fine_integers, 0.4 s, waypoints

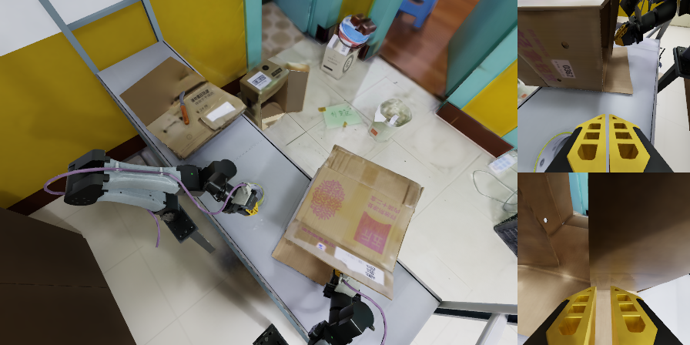R 303 -233 78, 79 41 -45, 50 -86 8, 13. L 212 86 129, 34 -79 -51, -91 -41 1, 0. Camera 63 -106 914, 29 33 -90, 75 -66 0
30273,-23264,7819,-24119,-7177,-15188,1318,21241,8553,12910,19661,-12695,11052,0

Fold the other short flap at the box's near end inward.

32213,-22572,8619,-23754,-7607,-15875,1212,21232,8609,12907,19696,-12751,11089,0
